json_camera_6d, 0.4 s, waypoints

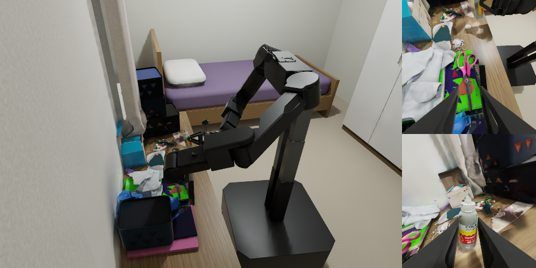R -61 24 1414, -100 2 2, 1 -23 97, 34. L -100 184 1115, -1 24 97, 100 -4 2, 40. Camera 904, 0 -83 -56
{"right": {"position": [-0.061, 0.024, 1.414], "rotation": [-0.019, -0.972, -0.234, 0.014, -0.235, 0.972], "gripper": 0.034}, "left": {"position": [-0.100, 0.184, 1.115], "rotation": [-0.043, -0.970, 0.238, 0.999, -0.038, 0.025], "gripper": 0.040}}

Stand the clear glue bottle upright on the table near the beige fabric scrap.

{"right": {"position": [-0.023, 0.033, 1.417], "rotation": [0.124, -0.872, -0.474, -0.238, -0.490, 0.839], "gripper": 0.023}, "left": {"position": [-0.100, 0.184, 1.115], "rotation": [-0.044, -0.970, 0.238, 0.999, -0.039, 0.024], "gripper": 0.041}}
